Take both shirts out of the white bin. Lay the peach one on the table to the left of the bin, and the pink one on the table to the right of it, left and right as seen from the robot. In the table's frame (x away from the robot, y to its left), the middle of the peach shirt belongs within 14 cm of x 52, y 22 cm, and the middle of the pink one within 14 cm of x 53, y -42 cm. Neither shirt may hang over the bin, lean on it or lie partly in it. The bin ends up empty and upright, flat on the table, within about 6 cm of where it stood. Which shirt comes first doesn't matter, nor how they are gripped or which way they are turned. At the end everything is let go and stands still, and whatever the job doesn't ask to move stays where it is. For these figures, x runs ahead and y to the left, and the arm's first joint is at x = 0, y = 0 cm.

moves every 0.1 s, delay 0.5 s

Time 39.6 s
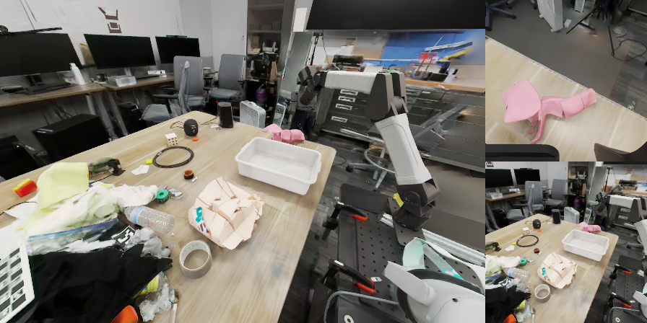C535 R574583474503569572600500497074

done
